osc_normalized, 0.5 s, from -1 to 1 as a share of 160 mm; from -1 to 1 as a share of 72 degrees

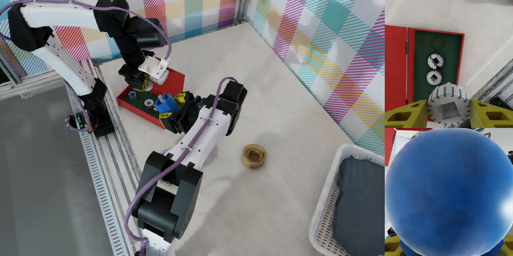R 192 56 230, -52 79 -33, -83 -56 -5, 50. L 173 204 195, 16 -10 -98, -77 -64 -6, 33. Camera 46 -413 865, 23 50 -83, 91 -42 0

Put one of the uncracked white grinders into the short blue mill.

[0.000, 0.000, 0.000, 0.000, 0.000, 0.000, 0.18, -0.218, -0.222, 0.431, -0.203, -0.122, 0.004, 0.40]
